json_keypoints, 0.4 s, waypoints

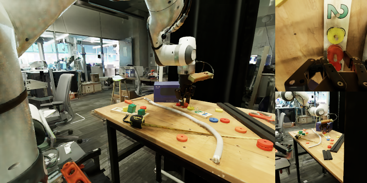R 729 113 39, 8 3 -100, -98 20 -8, 36. Camera 53 -282 267, 63 75 -21, 76 -64 -2
{"arm": {"points": [719.3, 110.1, 158.6, 756.6, 107.9, 41.1, 701.8, 119.1, 36.9]}}

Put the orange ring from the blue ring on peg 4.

{"arm": {"points": [720.0, 111.0, 167.8, 766.7, 105.1, 51.4, 694.8, 120.1, 45.2]}}
